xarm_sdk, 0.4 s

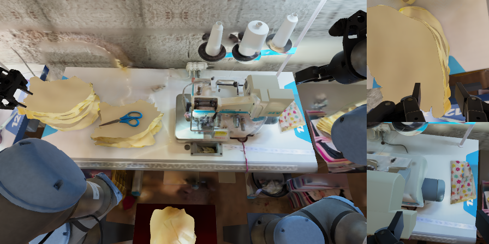R 392 -370 396, 42 3 -91, 12 -99 3, 87. L 424 550 212, 17 -5 -98, -96 24 -18, 45. Camera 12 -15 866, 45 0 -89, 2 -100 1
right.set_servo_cartesian([391.7, -369.6, 395.9, 178.3, -25.1, 7.9])
right.set_gripper_position(844)
left.set_servo_cartesian([424.1, 549.9, 211.8, -169.8, -0.3, -103.9])
left.set_gripper_position(439)

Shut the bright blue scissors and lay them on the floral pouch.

right.set_servo_cartesian([429.6, -159.8, 415.1, 175.8, -12.2, 44.8])
right.set_gripper_position(850)
left.set_servo_cartesian([424.0, 549.6, 212.0, -169.7, -0.2, -103.9])
left.set_gripper_position(449)
